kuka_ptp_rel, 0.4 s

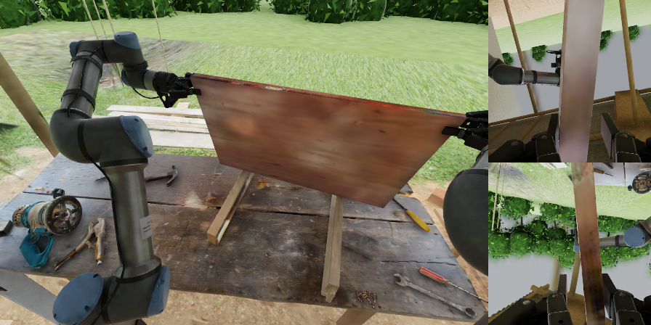R joints -128 -123 -37 -186 156 0, 475 -537 544, 26 96 -10, -95 23 -20, 33. L joints -67 -130 -32 -197 31 9, 613 174 521, -13 -99 -1, 98 -13 18, 42. Camera -113 -142 844, 74 16 -65, 22 -98 0

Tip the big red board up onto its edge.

R: PTP_REL {A1 0.08, A2 -0.66, A3 1.00, A4 -1.12, A5 0.07, A6 -0.14}
R: GRIP(33.1)
L: PTP_REL {A1 -0.01, A2 0.10, A3 -0.07, A4 1.11, A5 -0.37, A6 -0.98}
L: GRIP(40.8)
